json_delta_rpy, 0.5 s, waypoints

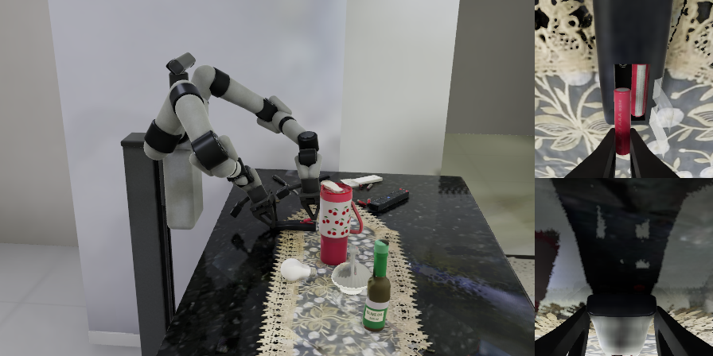R 286 -44 22, 48 -2 -88, 4 100 0, 43. L 417 -56 52, 13 -1 -99, 5 100 0, 9. Camera 438 -1755 800, -9 93 -34, 100 10 0

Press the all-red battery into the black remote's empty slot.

{"right": {"position": {"x": 0.0, "y": 0.1, "z": 0.0}, "grip": 0.34}, "left": {"position": {"x": -4.7, "y": 1.3, "z": -14.0}, "rotation": {"roll": 0.0, "pitch": 0.3, "yaw": -0.2}, "grip": 0.06}}
